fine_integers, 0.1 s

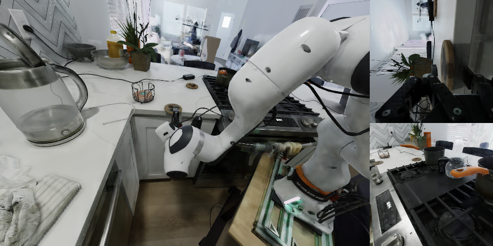R 624 157 8, 73 -68 0, -1 0 -100, 39. Camera 260 558 382, 45 -64 -62, -73 -66 15
62402,15669,783,-7631,17394,-17379,3853

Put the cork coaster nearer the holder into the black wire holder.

62909,15274,463,-7463,17397,-17321,3800
